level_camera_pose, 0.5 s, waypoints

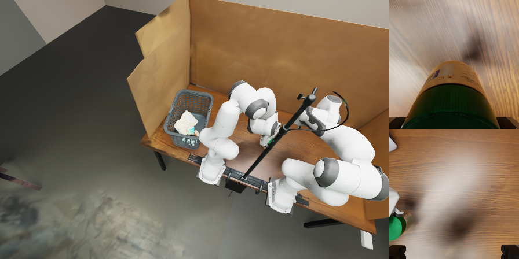R 726 957 620, 2 100 -1, 94 -3 -35, 78. L 561 1158 642, 23 94 -27, 73 2 69, 68. Camera 1300, 0 84 54, 100 0 0
R682739405502600499594497465078 L640790410523594473573502569068

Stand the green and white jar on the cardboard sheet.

L643801410522594473573503568060
